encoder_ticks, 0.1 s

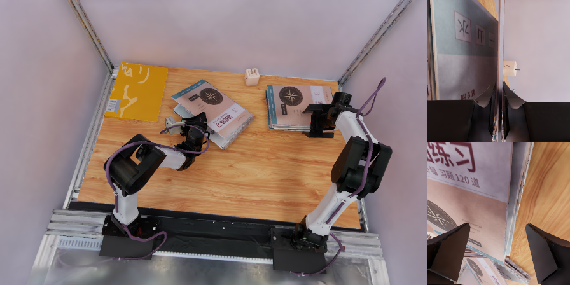R joints -14 119 87 -34 -7 75, 474 -365 61, 42 2 -91, -91 -6 -42, 83. L joints -36 114 47 49 -43 -90, 446 87 98, 96 13 -24, 27 -19 95, 5. Camera -42 17 921, 41 1 -91, 7 -100 2
1894,3401,3038,1664,1965,2897,83,1633,3343,2582,2605,1562,1028,5

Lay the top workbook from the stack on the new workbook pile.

1888,3411,2967,1725,1955,2884,84,1635,3362,2599,2535,1563,1031,19
